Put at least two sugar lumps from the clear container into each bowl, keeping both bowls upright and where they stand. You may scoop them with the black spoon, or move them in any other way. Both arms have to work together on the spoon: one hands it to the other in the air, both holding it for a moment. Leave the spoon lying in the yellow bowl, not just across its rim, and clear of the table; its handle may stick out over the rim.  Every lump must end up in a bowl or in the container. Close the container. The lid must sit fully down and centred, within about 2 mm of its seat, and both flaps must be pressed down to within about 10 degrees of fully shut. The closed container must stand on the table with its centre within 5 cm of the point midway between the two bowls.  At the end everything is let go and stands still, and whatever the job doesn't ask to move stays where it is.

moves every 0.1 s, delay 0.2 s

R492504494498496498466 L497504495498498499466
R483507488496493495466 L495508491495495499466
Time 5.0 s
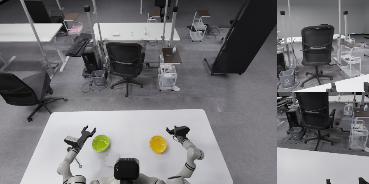C549 R567762381478559578596502526062e566749284 L406760379524526594597501475062e419752260

R465514476492486490477 L489519480490489498477
R453521467488480486495e511496498 L485527471486485497494e510495471
R447524462487477485500e512494503 L480535463482481496500e510494470
R450523460487477484500 L472535459481479498500
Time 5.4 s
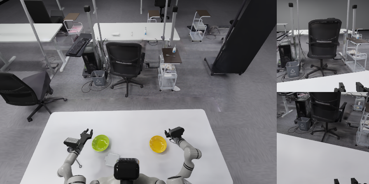C549 R553767372472570566589494545028e567749285 L404767372513537592599493489028e423752256

R447523461487477484500 L474537458480479497500
R446522462487477483500 L479537459480480495500e510500496
R444522462487477484500e495488537 L479536459480480495500e500499498
R443520463488476484500e489485542 L476535458480480497500
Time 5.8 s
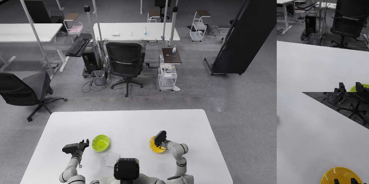C549 R532778355473587541567487573028e567746293 L394781355490561578597487522028e428751250

R448521463488475483500 L477534459480480497500
R445521464488476484500 L481534461481480496500e488503514
R443520463487476485500 L482531464482482496500e482502513
R443519463488476486500e447479532 L480529466482484497500
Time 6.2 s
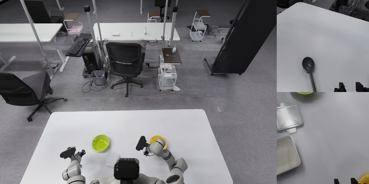C549 R510788339486598516536490593029e556741307 L385796338475581552584491553028e427752253

R457513472491482490500e463479525 L486519477488489498500
R471508483495488494500 L493511487493493499500e483497503
R487504492498495497500 L497505494497497499500e485497498
R493501496e496496504 L496501497
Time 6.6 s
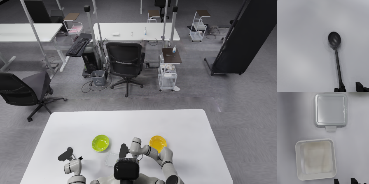C549 R494794327500600501512499599029e541735316 L380805327471590532573499569028e422752257

Re501496504 L498500499
hold
hold
hold
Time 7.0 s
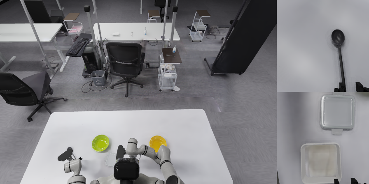C549 R492794326500600500510500600029e538734318 L379805327471591531573500569028e419752257

hold
R496501500500500501500 L497508503500497500500
R491503501500500502500 L493516506500493500500
R482507501500500505500 L494516508500495500500
R474510501501499507500e503494506 L496514509e484496497
R480516500500499505500e506493508 L497509506e479493492
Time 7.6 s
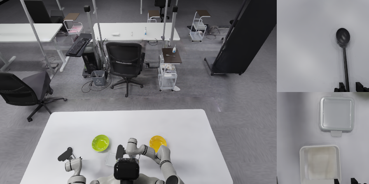C549 R489795327497600500510500600028e538734318 L377810328469591528569500573028e418752258

R489519502501499503500 L493504500
R496516502 L496503499500500501487
R498512499e505494505 L500504500501500500487e488494493
R499506498499500500472e505489510 L500503500501500500476e483493492
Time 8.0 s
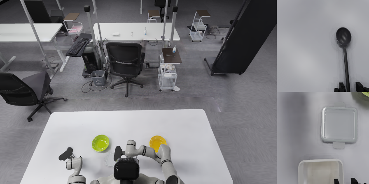C549 R483802327492600501509499600028e540732319 L376813329469591529569500573024e413750256

R501501502500500500472 L496501498500500501483
R500499502500500500484 L498498499500500501493
L500495500500500500495e483493498
Re502491508 L499496500500499500495e483493498
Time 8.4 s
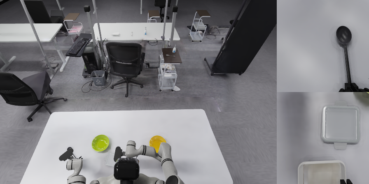C549 R483804327491600501509500600004e541730321 L376813329469591529569500572006e409748255

Re503491507 L495497499499500501495
hold
hold
R500501498
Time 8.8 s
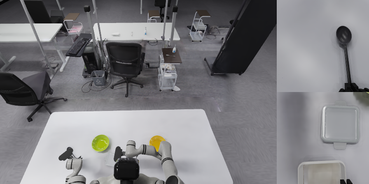C549 R483804327492600501509500600004e541729322 L376812329469591529569500573006e406747254

hold
hold
hold
hold
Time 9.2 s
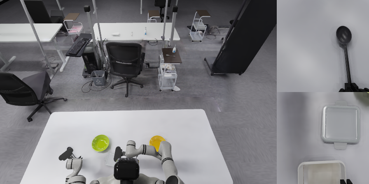C549 R483804327491600500509500600004e541729322 L376812329469591529569500573006e406747255

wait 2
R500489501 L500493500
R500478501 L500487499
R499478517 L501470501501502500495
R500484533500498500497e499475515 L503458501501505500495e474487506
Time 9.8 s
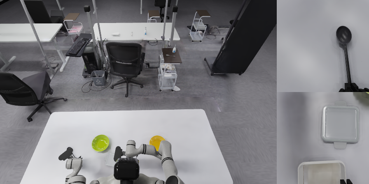C549 R483800327491600500509500600004e541726324 L376810329469591528568500573006e404746255

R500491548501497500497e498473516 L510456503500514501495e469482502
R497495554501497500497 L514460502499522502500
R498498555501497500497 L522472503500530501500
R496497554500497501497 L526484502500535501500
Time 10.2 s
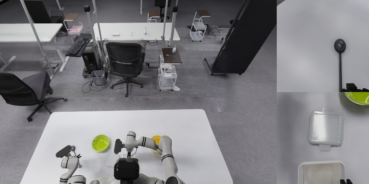C549 R483796344492600500505500600004e539718329 L381793330475591534580500559000e396741255

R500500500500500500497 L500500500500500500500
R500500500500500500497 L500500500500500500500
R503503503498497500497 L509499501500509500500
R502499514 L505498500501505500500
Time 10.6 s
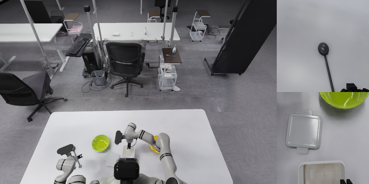C549 R482797351492600498500502600004e536714330 L385791331483591538591501541000e391737253

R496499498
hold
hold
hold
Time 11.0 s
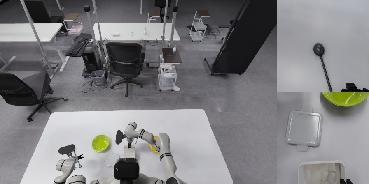C549 R483796355493600500502500600004e535713330 L386790331484591539593500537000e391736252

R497500509499499500497 L500501500499500499528
R496500518499498500497 L499503500498498499528
R493499528500498501497 L495508499496496499522
R490500532500497502497 L493512498495494498505
R492510522 L491516498493491496500
